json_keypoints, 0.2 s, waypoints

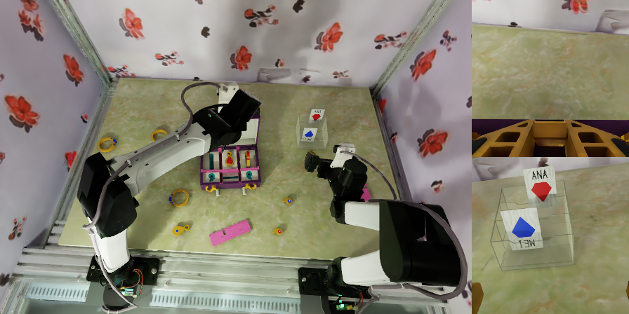R 381 -310 73, 92 3 -39, 0 -100 -8, 101. L 442 29 197, 80 9 -60, 12 -99 0, 20. Camera -21 -15 784, 47 2 -88, 6 -100 1
{"right": {"points": [270.7, -313.4, 119.0, 381.7, -249.9, 77.4, 381.2, -370.6, 68.0]}, "left": {"points": [346.6, 18.2, 268.5, 444.6, 9.4, 196.9, 439.9, 49.2, 196.9]}}

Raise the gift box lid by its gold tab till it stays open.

{"right": {"points": [270.8, -313.4, 119.1, 381.7, -250.0, 77.6, 381.2, -370.6, 68.2]}, "left": {"points": [378.7, 22.9, 259.1, 477.1, 15.0, 188.4, 472.8, 52.7, 188.2]}}
